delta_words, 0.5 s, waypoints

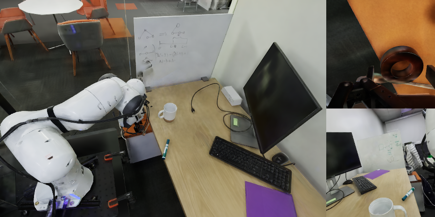R -100 1092 773, 26 97 0, 5 -2 100, 82. Camera 892, 6 74 68, 100 -8 0

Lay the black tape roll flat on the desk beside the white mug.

R down 10 away 3 tipnear 1 close 1
